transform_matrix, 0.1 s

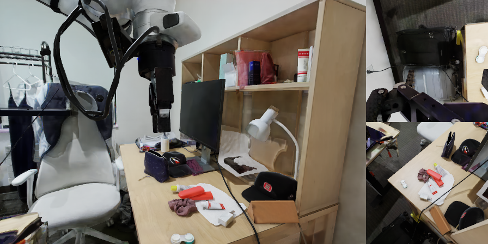R 393 -200 356, -4 -21 -98, 33 92 -21, 87. Camera 240 -503 426, 55 82 -14, 83 -56 2
matrix: -0.945 0.325 -0.040 0.393 0.326 0.922 -0.206 -0.200 -0.030 -0.208 -0.978 0.356; gripper: 0.087

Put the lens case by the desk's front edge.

matrix: -0.944 0.327 -0.035 0.415 0.328 0.926 -0.189 -0.193 -0.030 -0.190 -0.981 0.330
